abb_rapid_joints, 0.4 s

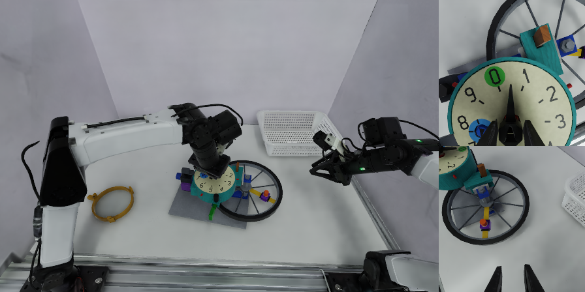R joints 5 61 51 -46 -35 -40, 255 -279 210, 41 61 -67, 83 -56 0, 22. L joints -60 115 110 -68 -11 -29, 254 23 181, 30 -15 -94, -50 -87 -2, 20. Camera -174 11 666, 75 0 -66, 2 -100 2
T_ROB_R: MoveAbsJ [5.2,60.6,51.4,-45.8,-35.0,-39.5], vmax, fine, tool0;
T_ROB_R: g_MoveTo 22.3;
T_ROB_L: MoveAbsJ [-60.2,115.1,110.1,-67.7,-10.7,-28.9], vmax, fine, tool0;
T_ROB_L: g_MoveTo 20.3;

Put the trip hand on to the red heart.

T_ROB_R: g_MoveTo 22.6;
T_ROB_L: MoveAbsJ [-60.0,113.7,106.0,-63.5,-10.5,-28.7], vmax, fine, tool0;
T_ROB_L: g_MoveTo 0.0;
